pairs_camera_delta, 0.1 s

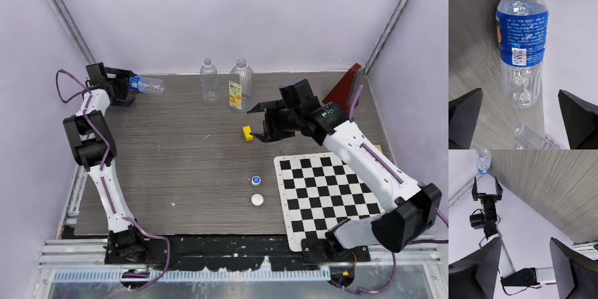R 85 -77 828, -42 -8 90, 14 98 15, 55. L -365 -248 1156, 6 -33 94, 13 -93 -34, 88. Camera 949, -3 -50 -87

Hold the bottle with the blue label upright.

R: rotation rx=+0.0 ry=+0.0 rz=+0.2 grip=+1 | L: position x=+4 y=-1 z=+42 rotation rx=+0.1 ry=+1.2 rz=-0.4 grip=+1
